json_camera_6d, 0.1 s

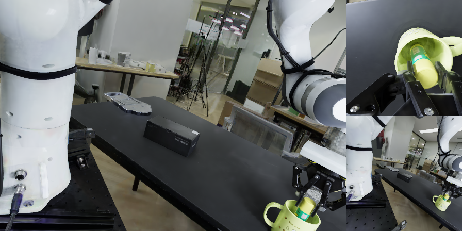R 341 233 587, -27 90 34, -68 -43 59, 32. Camera 430, 27 -90 -34
{"arm": {"position": [0.341, 0.233, 0.587], "rotation": [-0.680, 0.073, -0.730, -0.683, -0.426, 0.593], "gripper": 0.032}}

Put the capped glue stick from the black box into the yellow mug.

{"arm": {"position": [0.337, 0.241, 0.590], "rotation": [-0.675, 0.076, -0.734, -0.687, -0.426, 0.588], "gripper": 0.000}}
